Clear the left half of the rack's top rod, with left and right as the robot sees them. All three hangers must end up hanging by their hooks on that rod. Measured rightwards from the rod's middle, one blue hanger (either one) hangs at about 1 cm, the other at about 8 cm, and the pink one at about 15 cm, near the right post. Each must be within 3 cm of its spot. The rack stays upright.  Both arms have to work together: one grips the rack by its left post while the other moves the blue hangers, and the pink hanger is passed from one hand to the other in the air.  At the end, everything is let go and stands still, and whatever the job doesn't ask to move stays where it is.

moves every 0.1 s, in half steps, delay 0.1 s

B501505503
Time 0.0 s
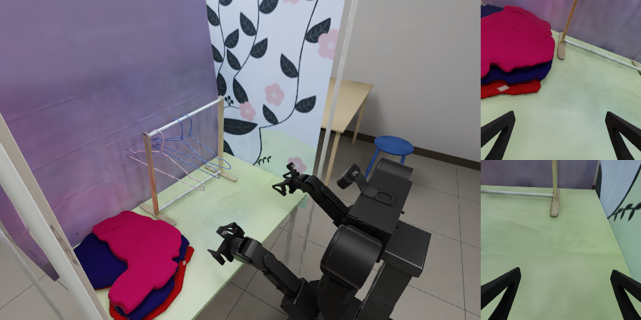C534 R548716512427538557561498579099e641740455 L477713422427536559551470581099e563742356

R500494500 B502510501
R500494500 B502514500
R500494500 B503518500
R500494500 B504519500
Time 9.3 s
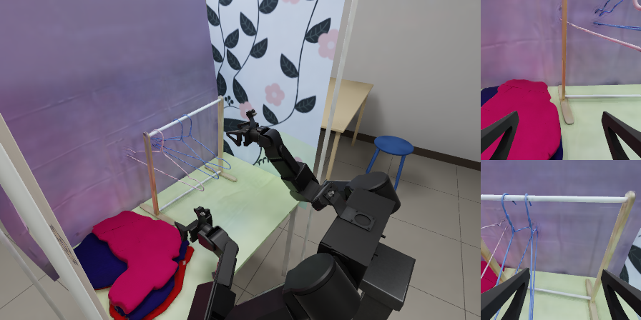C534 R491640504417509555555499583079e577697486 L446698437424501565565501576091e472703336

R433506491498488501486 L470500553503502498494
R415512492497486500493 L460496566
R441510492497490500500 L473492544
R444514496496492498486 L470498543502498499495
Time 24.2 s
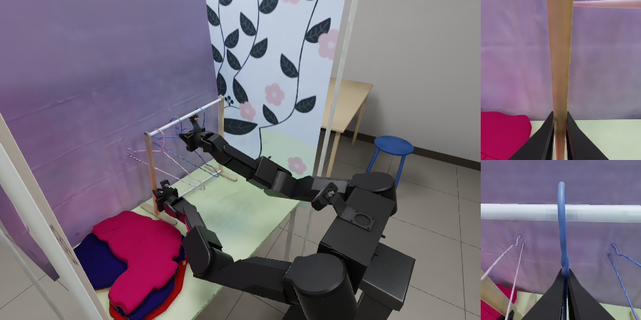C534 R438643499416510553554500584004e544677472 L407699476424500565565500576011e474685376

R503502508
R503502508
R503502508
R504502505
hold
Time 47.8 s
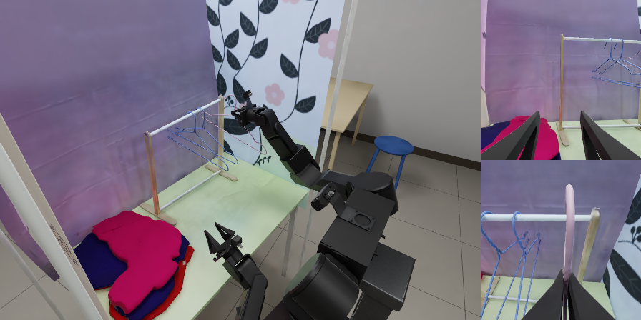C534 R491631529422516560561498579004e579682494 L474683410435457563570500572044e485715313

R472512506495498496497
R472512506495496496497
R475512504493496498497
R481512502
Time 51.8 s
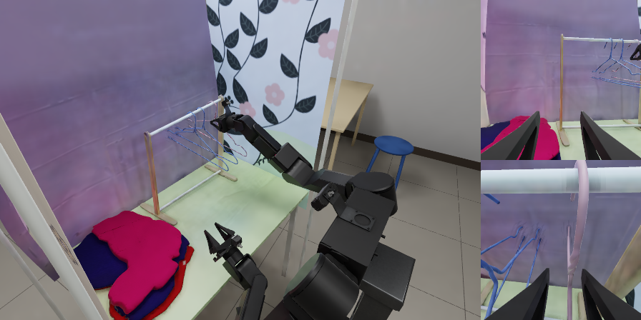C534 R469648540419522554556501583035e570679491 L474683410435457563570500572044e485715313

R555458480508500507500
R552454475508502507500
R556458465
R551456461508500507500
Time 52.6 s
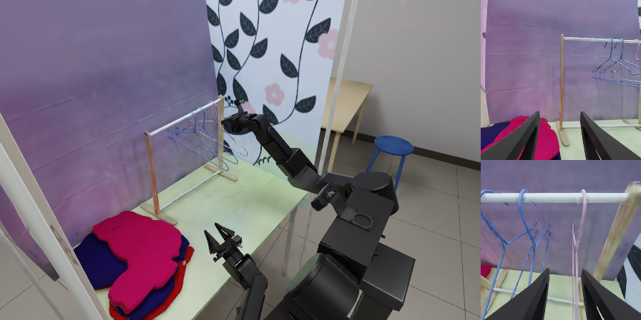C534 R483639525418521554555501584035e577685492 L474683410435457563570500572044e485715313

R530472487505502504500
R528478494505502504500
R528480496
R526482498
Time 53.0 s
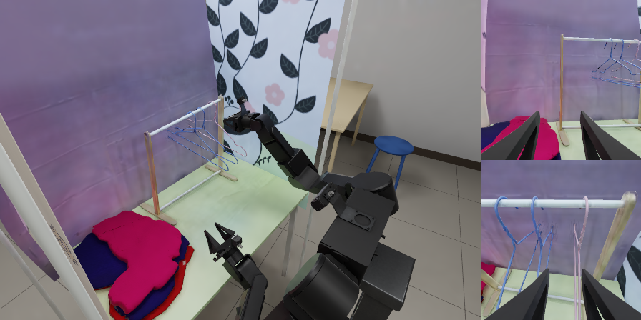C534 R485637523418520553555501584035e577685492 L474683410435457563570500572044e485715313

R526478495
R526478495
R528478496
R523482500
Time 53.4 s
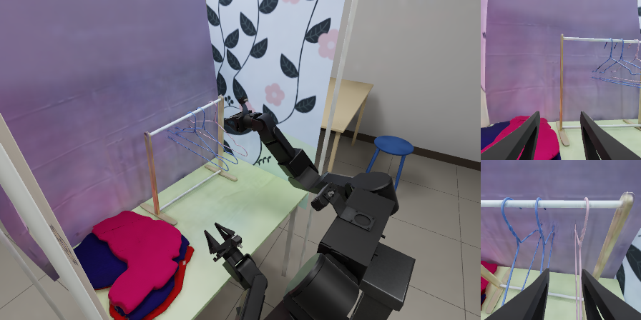C534 R487636520418520553555501584035e577686492 L474683410435457563570500572044e485715313

R519484505
R518488507
R518488507
R518488507
R518488507
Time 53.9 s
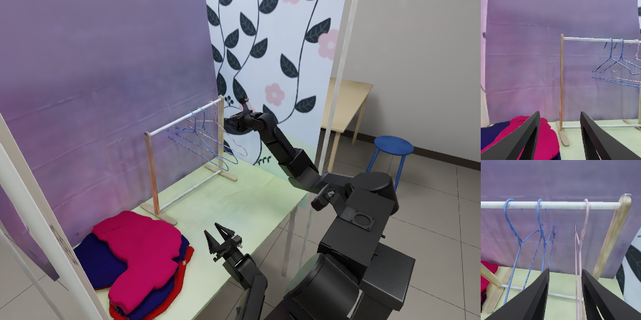C534 R488635520418519554555501584035e578686492 L474683410435457563570500572044e485715313

R512490506
R507496502
R503498500
hold
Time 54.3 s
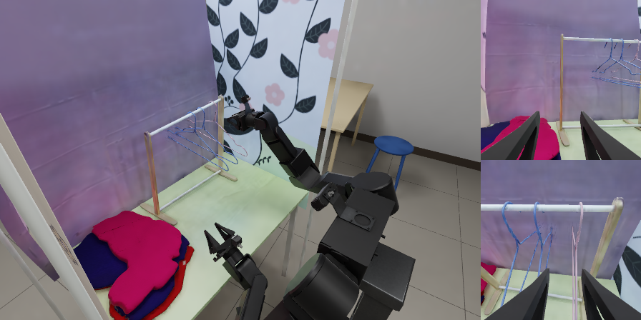C534 R489634521418518554555500583035e579685492 L474683410435457563570500572044e485715313

hold
hold
hold
hold
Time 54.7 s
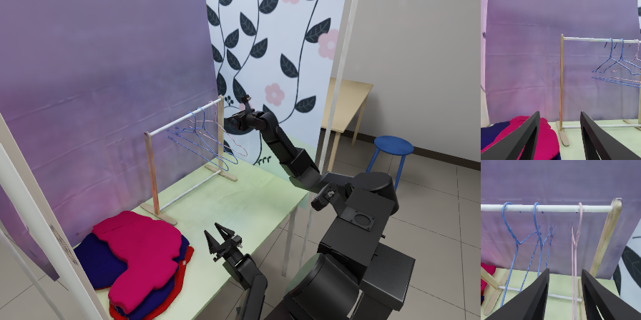C534 R490634521418518555556500583035e579685493 L474683410435457563570500572044e485715313

hold
hold
hold
hold
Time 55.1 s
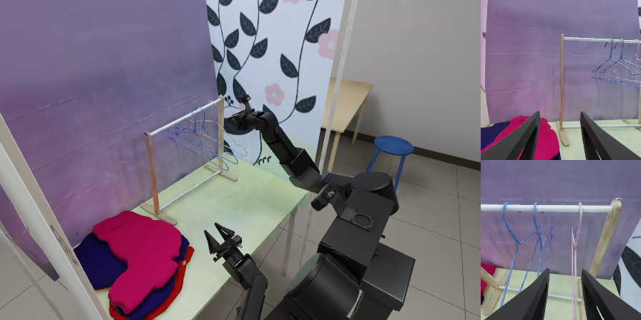C534 R490634521418518555556500583035e579685493 L474683410435457563570500572044e485715313

hold
hold
hold
hold
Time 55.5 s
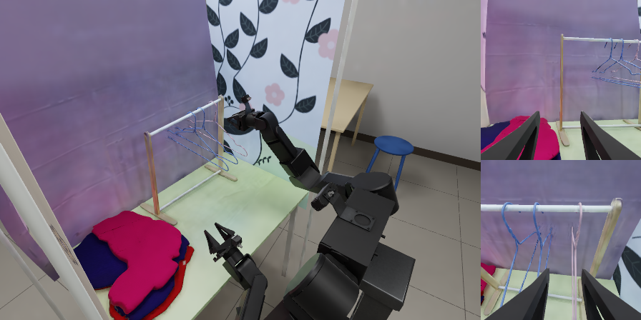C534 R490634521418518555556500583035e579685493 L474683410435457563570500572044e485715313

done
